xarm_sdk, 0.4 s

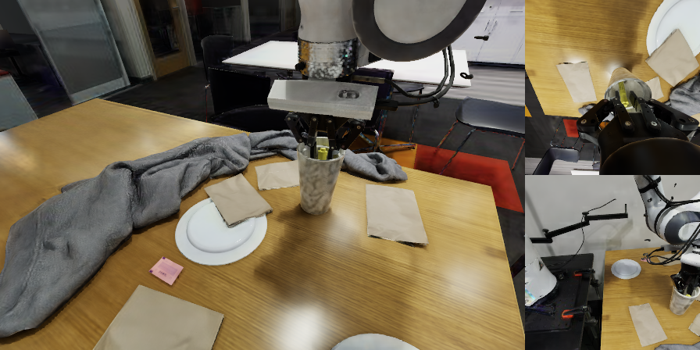R 587 -67 125, -1 -12 -99, 100 8 -2, 30. Camera 483 348 396, 40 -69 -60, -88 -47 -5
arm.set_servo_cartesian([586.8, -67.1, 125.2, -179.0, 6.6, 94.7])
arm.set_gripper_position(286)

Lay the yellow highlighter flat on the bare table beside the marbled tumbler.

arm.set_servo_cartesian([590.1, -75.0, 124.3, -180.0, 6.2, 95.0])
arm.set_gripper_position(234)
